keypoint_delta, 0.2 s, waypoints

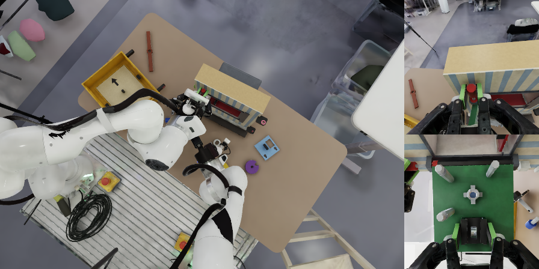R -62 1078 181, -50 -1 87, 1 100 1, 45. L -2 947 286, 39 48 79, 90 -1 -44, 16. Camera 1267, 0 99 14, 100 0 0

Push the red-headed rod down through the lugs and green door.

R500500500500540501499460500 L501504501485500507514499493
